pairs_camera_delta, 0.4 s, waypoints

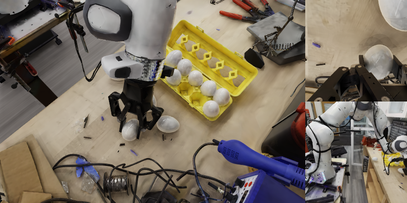R -58 78 547, -20 84 51, 93 33 -17, 46. Camera 554, 1 -45 -89

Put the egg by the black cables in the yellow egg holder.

position x=+21 y=-91 z=-41 rotation rx=+12.7 ry=+21.7 rz=+2.6 grip=-40
